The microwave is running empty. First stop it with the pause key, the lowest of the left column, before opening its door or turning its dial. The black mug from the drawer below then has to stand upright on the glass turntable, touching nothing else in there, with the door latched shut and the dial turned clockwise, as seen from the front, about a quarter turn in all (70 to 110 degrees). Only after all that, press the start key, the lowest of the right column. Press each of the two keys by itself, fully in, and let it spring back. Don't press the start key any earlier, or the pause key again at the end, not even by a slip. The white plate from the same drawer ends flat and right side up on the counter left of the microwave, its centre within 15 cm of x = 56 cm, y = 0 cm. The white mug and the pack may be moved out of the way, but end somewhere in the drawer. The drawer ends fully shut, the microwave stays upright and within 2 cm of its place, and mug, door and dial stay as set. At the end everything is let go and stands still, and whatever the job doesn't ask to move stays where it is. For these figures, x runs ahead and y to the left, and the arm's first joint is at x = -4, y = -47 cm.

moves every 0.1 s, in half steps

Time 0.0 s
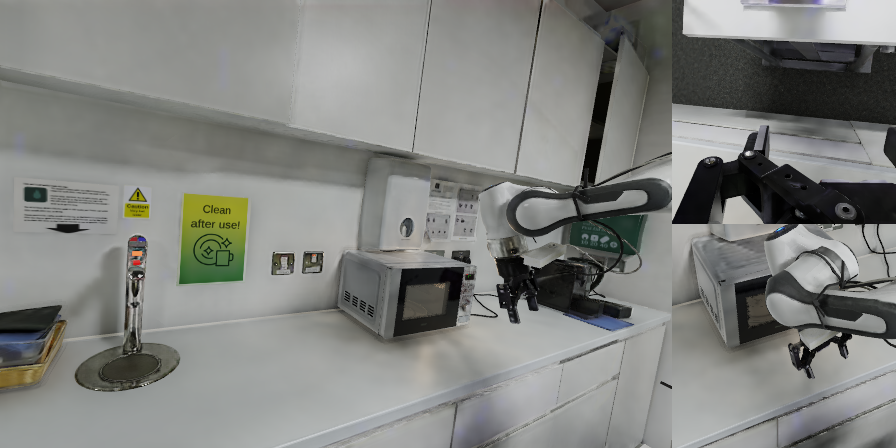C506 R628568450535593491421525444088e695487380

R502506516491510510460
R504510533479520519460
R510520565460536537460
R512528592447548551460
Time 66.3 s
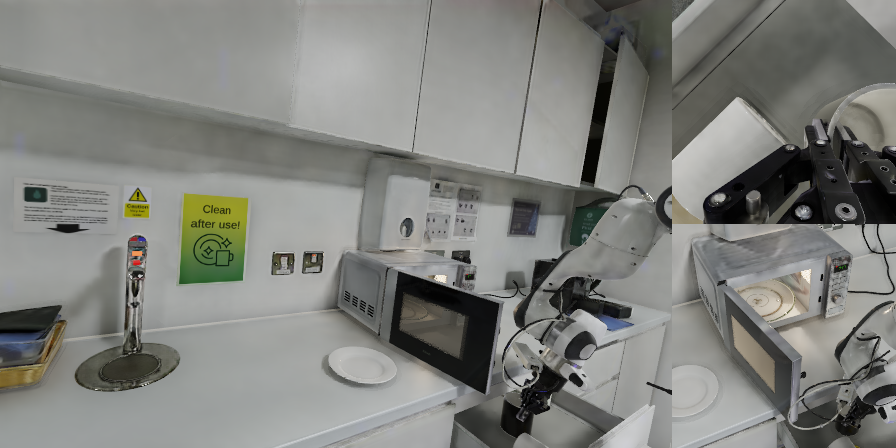C506 R647645469463593509525501597009e680488412

R507478502502504506491
R505478502504504505491
R503482503
R501486502
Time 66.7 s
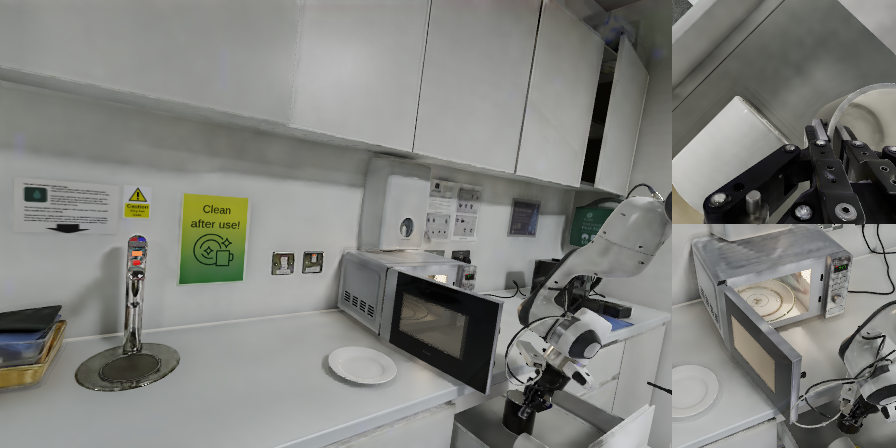C506 R648642469462592510526500596009e683487410

R498494501
hold
hold
R500506500
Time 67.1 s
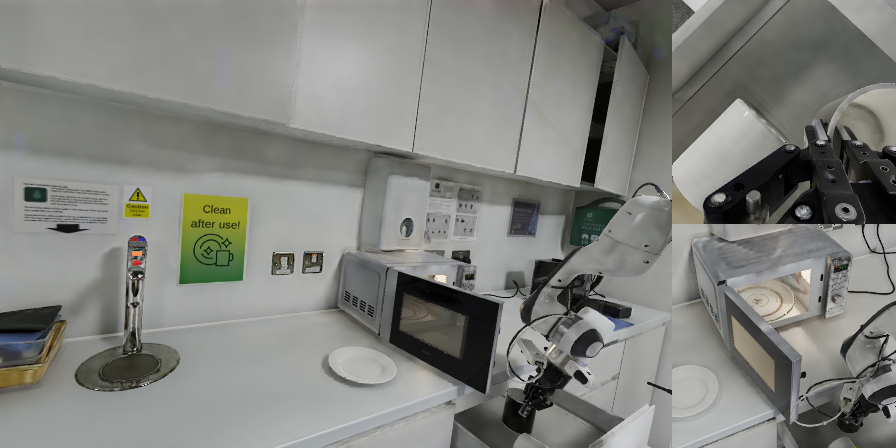C506 R648641469461591511527500596009e685487409

R500506500
R500506500
R500506500
R500506500
R500506500
R500506500
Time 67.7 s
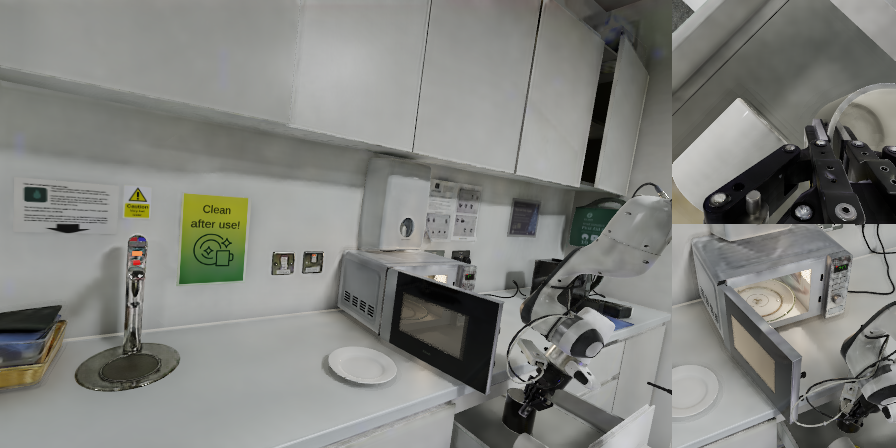C506 R648641469461591511526499596009e685487409

R499506503
R499504503
R498502505
R498500505
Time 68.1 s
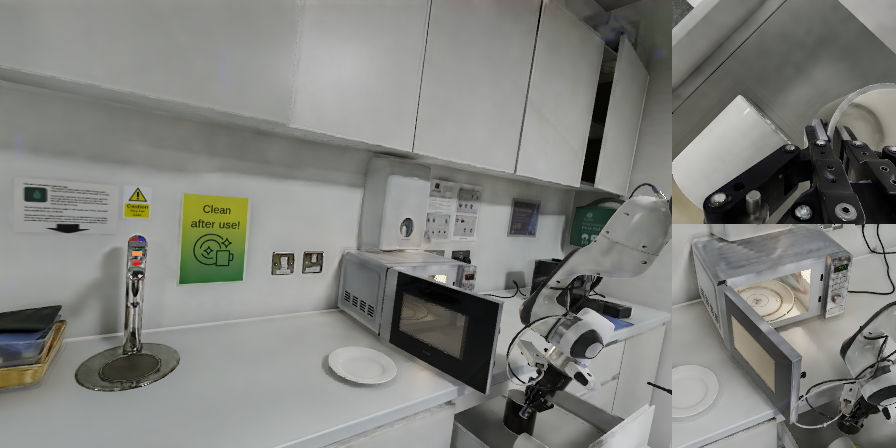C506 R648642469462592511526500597009e684487410

R498498505
R497498503
hold
hold
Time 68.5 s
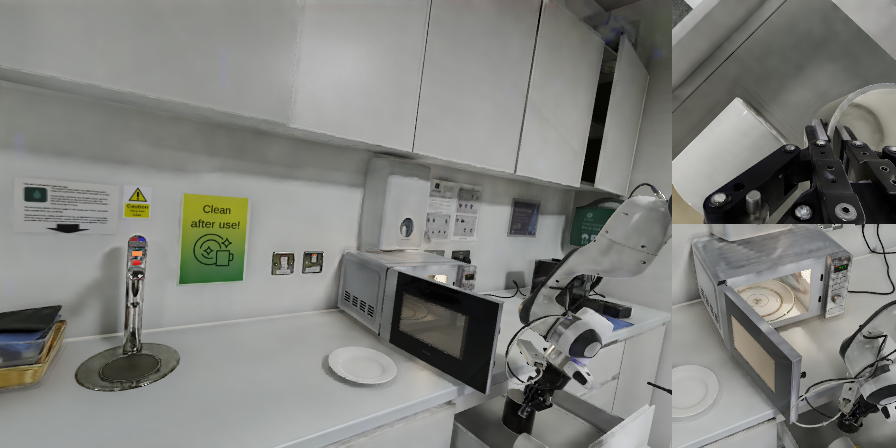C506 R648642469461592511526499596009e684487410

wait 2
R519498504488490507491
R536496510475480514491
R558486512462470523491
R580478512452466531491
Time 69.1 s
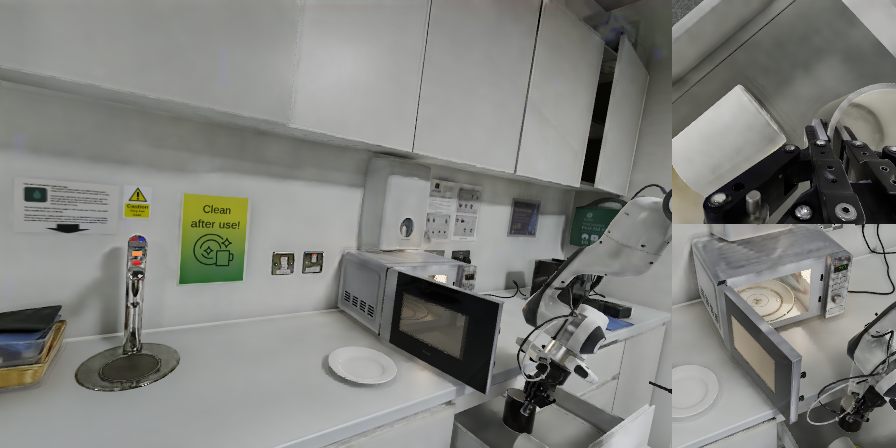C506 R651641471456590497513510599009e687487411

R583446498462466530491
R575420484474468523491
R558394463487470518491
R539372446496472519491
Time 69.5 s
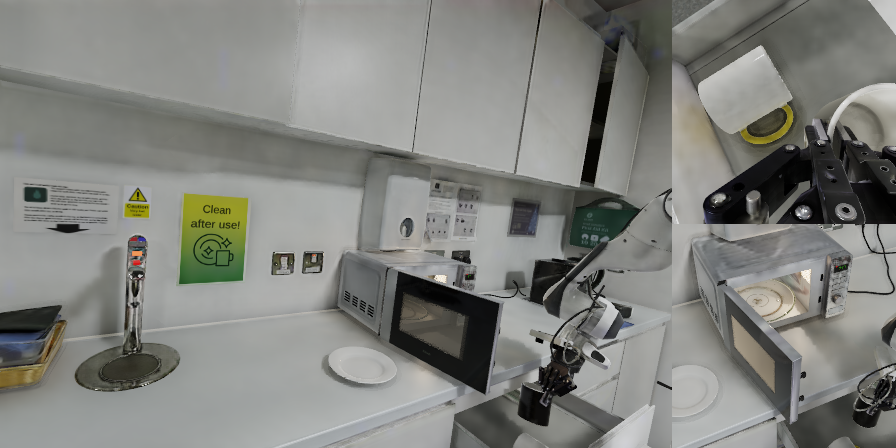C506 R664633473451585479495521598009e696487409

R528352440503474520491
R527342436508476521491
R518342446510480515491
R507346457514482509491
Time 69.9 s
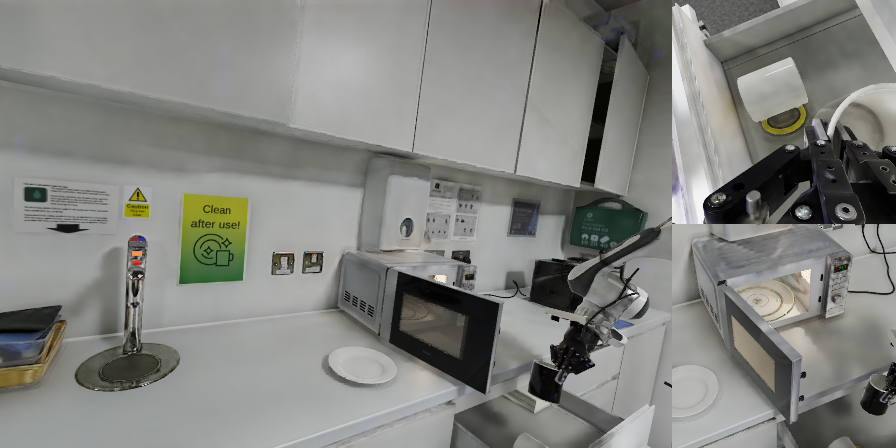C506 R669613470448582478481514597009e709487389

R487360482517486500491
R471372503516488492491
R458404525512490487491e500510455
R454432541509490484491
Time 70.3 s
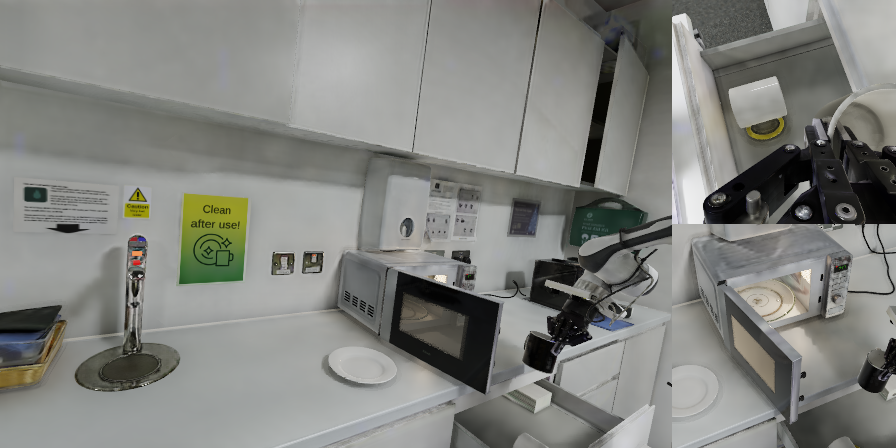C506 R664595474450585486475501597009e713491375

R448466559502490482491
R439492575498490484491
R433510592497492482491
R428520603497492482491
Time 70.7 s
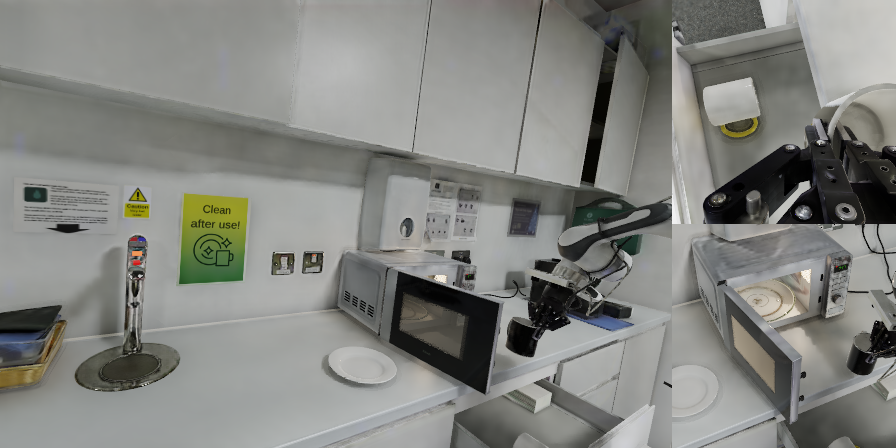C506 R655591485456589488470498595009e708488384

R432524601495494482491
R435524598495494482491
R452526576494496485491
R468528557494498490491
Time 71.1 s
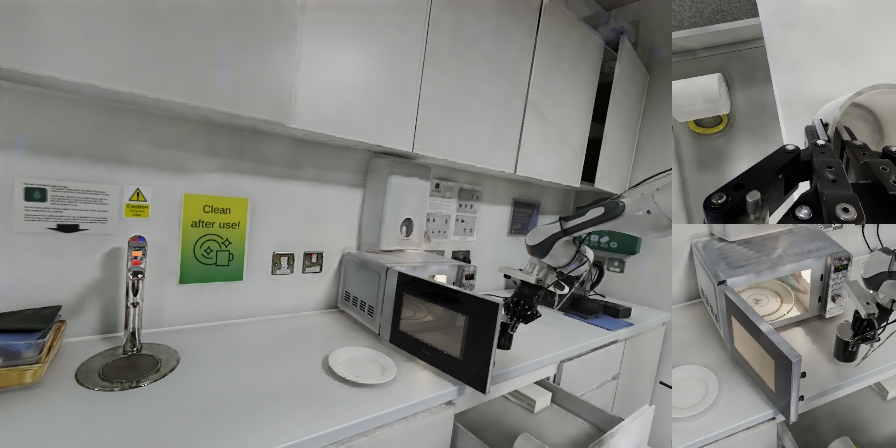C506 R645594498463592488466499594009e698486399

R482530537493502494491
R492530524494502496491
R497532514
R497534510
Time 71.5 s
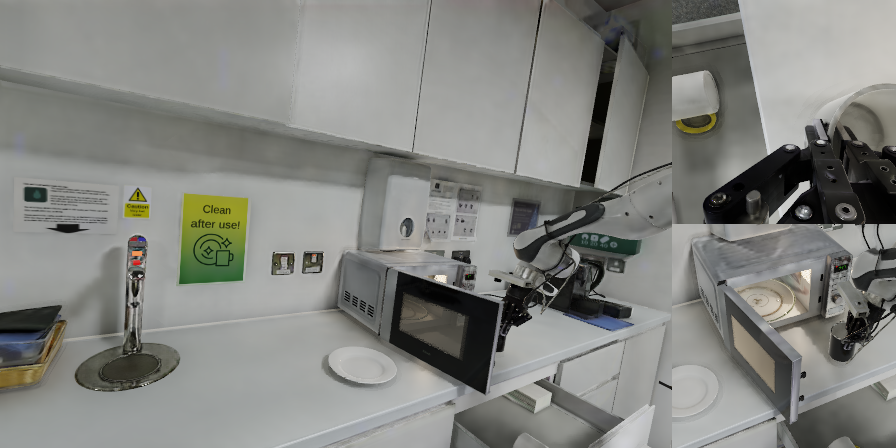C506 R643598502465593487467500594009e693486406

R497536508
R497536508
R500526504
R501516502
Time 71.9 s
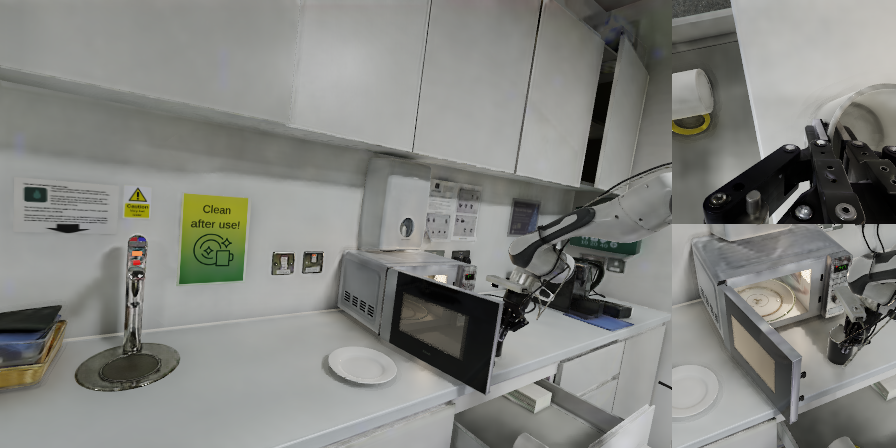C506 R642603504465593487467500594009e691487409

R502506499496500500522
R503506497496500500522
R504506494496500500521
R505508492496498500511
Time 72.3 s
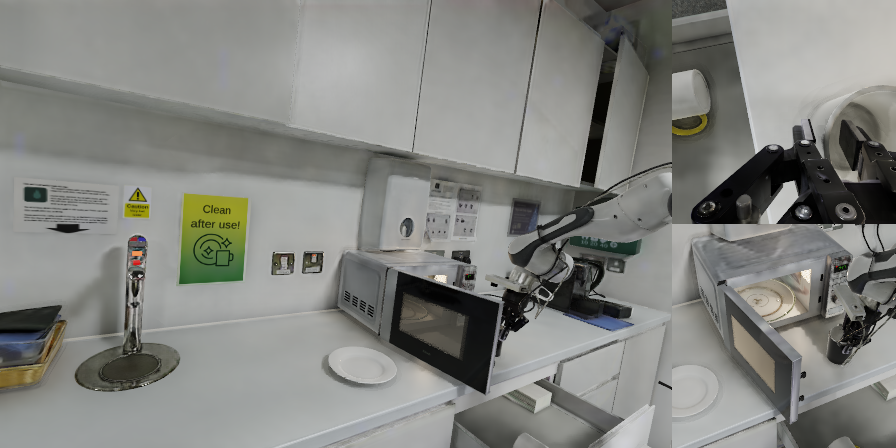C506 R641602505465593488467500594029e691487410

R505510492
R505508492
R505504492
R504500494
